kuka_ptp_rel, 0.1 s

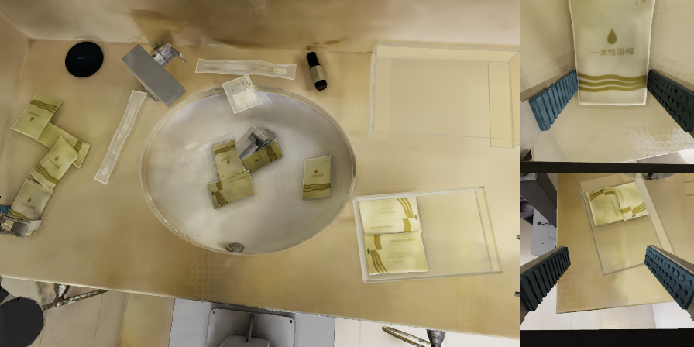R joints 30 29 94 88 -7 45 -128, 313 -453 118, 5 57 -82, 100 -9 0, 76. L joints 47 108 59 100 -146 122 54, 321 439 7, 13 -4 -99, -30 -96 0, 68. Camera 280 -126 743, 22 11 -97, 10 -99 -9

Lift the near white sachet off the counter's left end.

L: PTP_REL {A1 -0.10, A2 0.00, A3 0.06, A4 0.14, A5 0.10, A6 0.23, A7 0.07}
L: GRIP(64.2)
